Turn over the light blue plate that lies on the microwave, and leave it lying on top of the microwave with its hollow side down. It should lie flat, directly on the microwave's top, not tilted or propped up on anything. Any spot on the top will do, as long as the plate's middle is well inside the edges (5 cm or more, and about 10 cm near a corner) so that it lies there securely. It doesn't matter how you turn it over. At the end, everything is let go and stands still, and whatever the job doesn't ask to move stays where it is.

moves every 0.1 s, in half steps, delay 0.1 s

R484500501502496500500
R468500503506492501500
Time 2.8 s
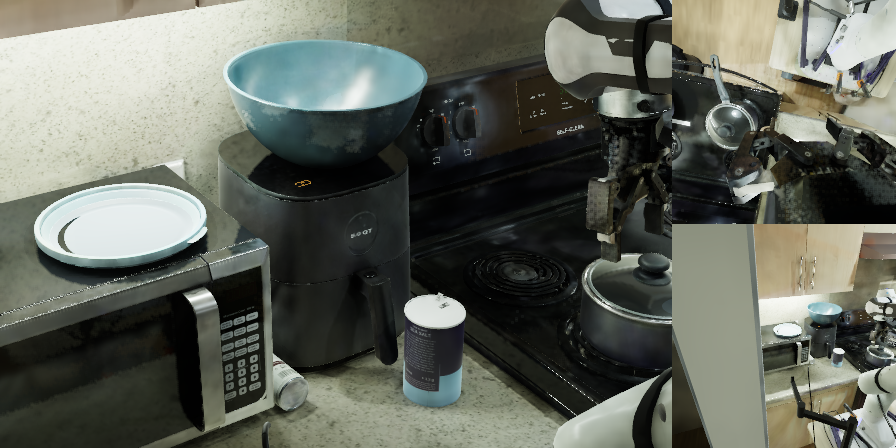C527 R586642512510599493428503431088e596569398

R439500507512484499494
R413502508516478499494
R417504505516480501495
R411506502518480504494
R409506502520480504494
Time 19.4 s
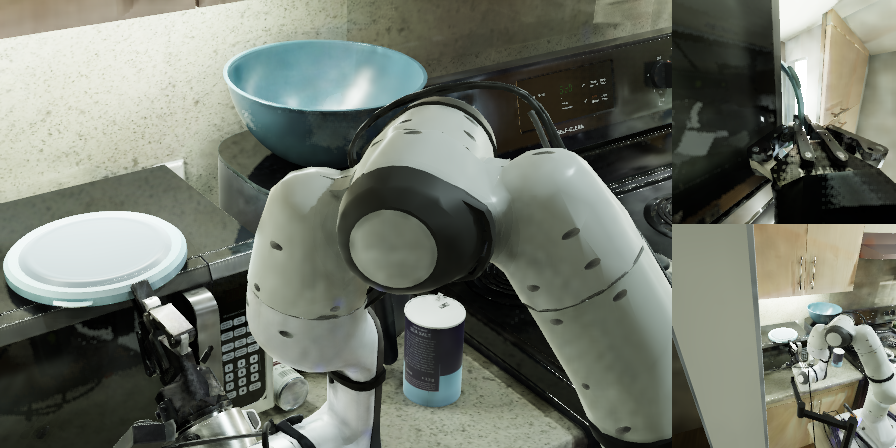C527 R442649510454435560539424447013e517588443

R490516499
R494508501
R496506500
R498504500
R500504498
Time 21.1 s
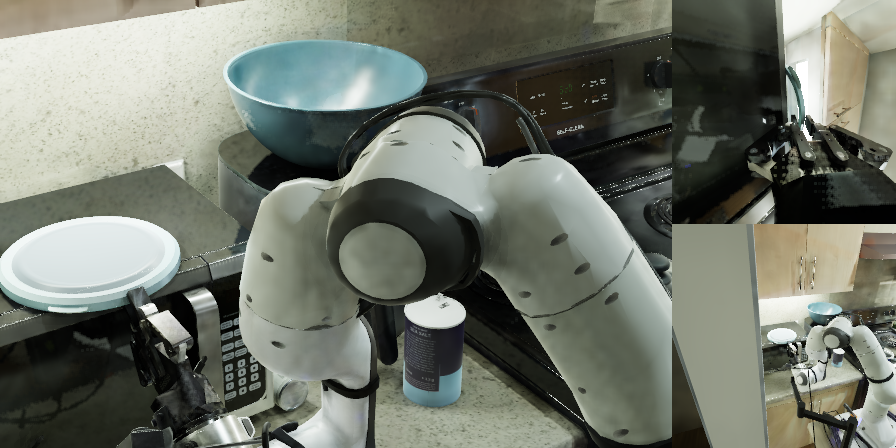C527 R441652510453435560541424449030e515590443

R500490502
R500488504
R500488504
R500488504
R500488504
R500490504
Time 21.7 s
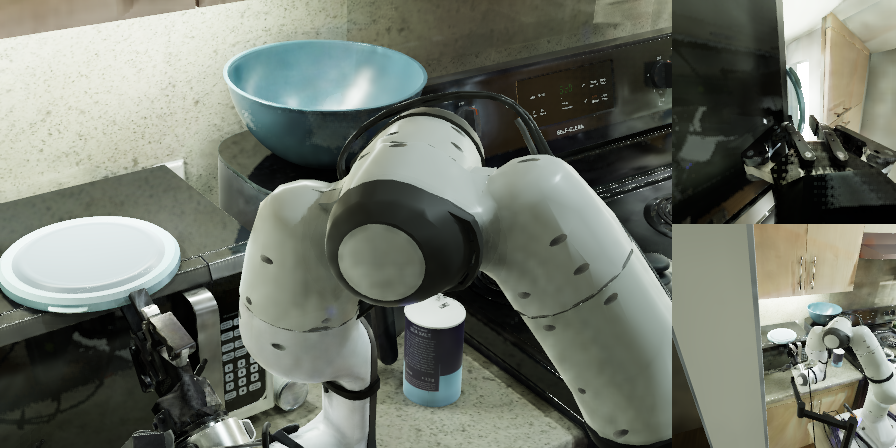C527 R441652510453435560541424449034e515590443

R500494502
hold
R503508494500502498509
R507514489500502498509
R518522474500502498520
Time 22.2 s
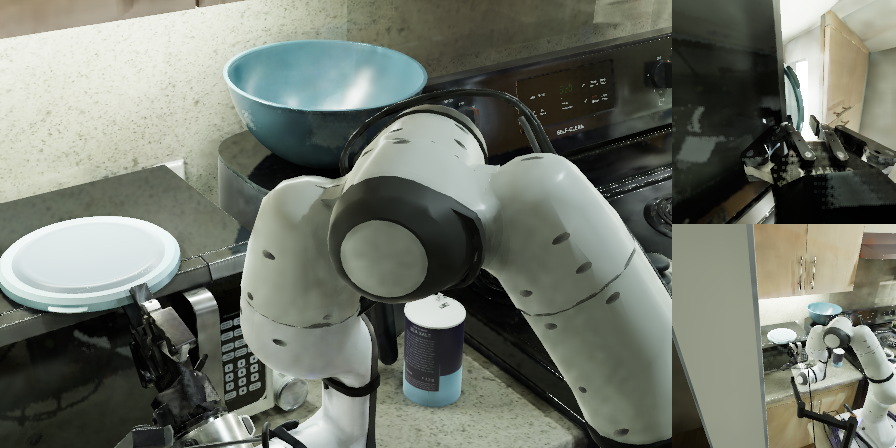C527 R441651510454435560541424449044e515590443

R529530462500502498512
R549524444502502498524
R562514431502504500515
R558508439502504500514
R558484439502502502517
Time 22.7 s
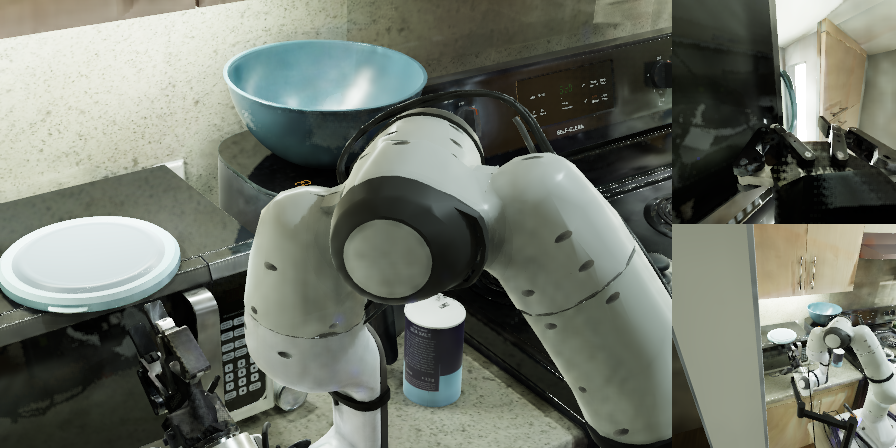C527 R446655502452436560540423449070e516589441

R557460441502502502512
R552438452502502502516e548442458
R546424462500502502507e562432459
R536436475500502502505
R527458486
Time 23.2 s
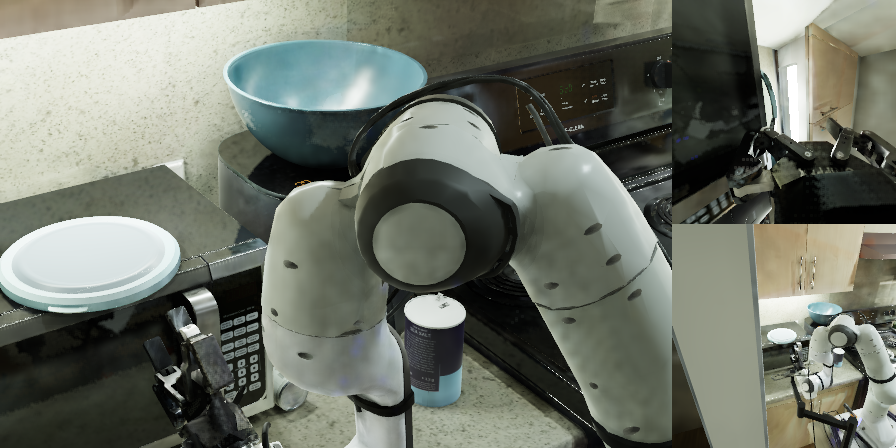C527 R451646494453434558542425449088e520584438

R522482498
R516498501
R512504501
R510504501
R508502499
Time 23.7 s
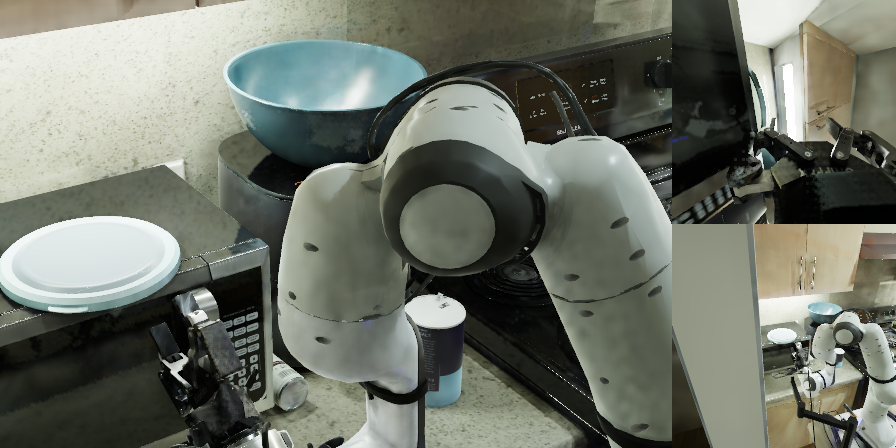C527 R453644494453434559541425449088e523580436

R506500499
R504498498
hold
hold
hold
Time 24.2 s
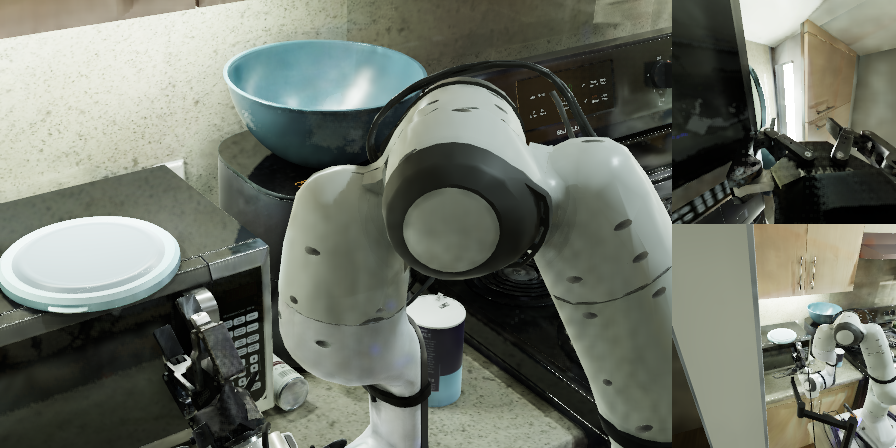C527 R454644494453435559540424448088e523580435

hold
hold
hold
hold
hold
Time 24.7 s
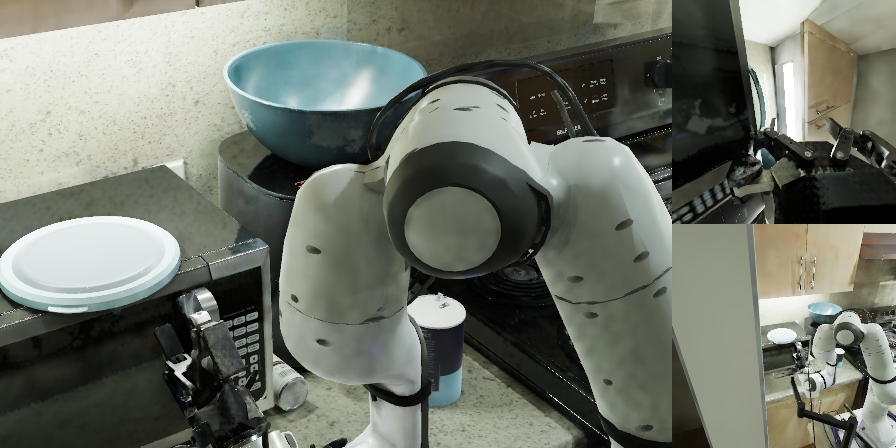C527 R454644494453435560540424448088e524580435

hold
hold
hold
hold
hold
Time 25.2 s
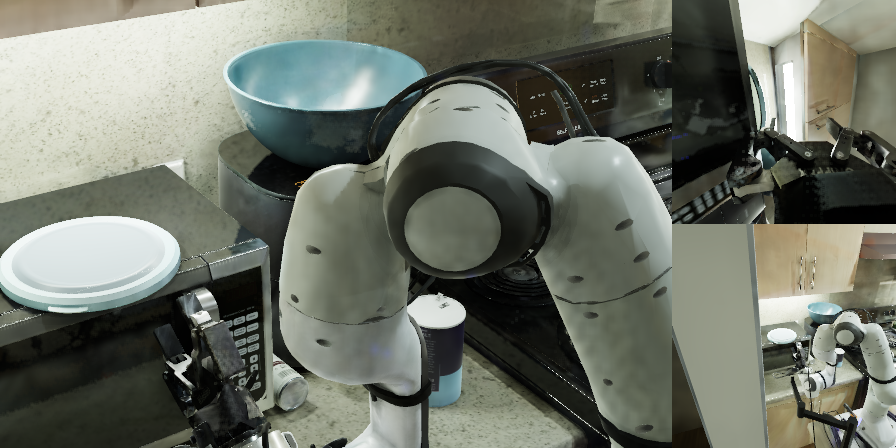C527 R454644494453435560540424449088e524580435

hold
hold
hold
hold
hold
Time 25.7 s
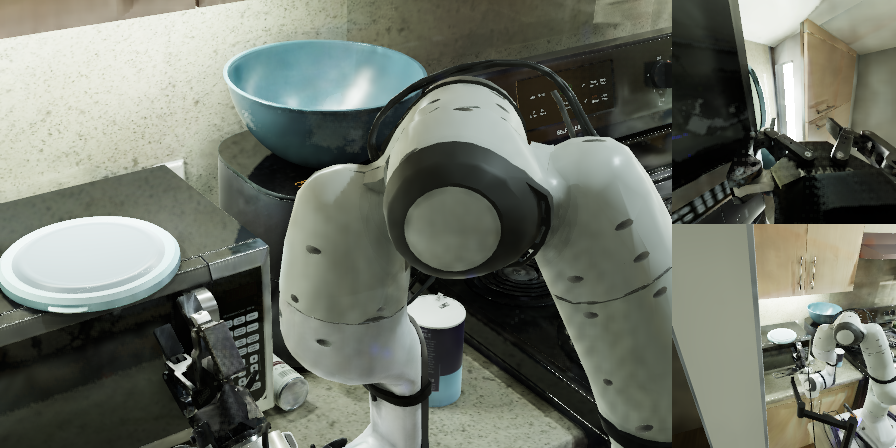C527 R454644494453435560540424449088e524580435

done
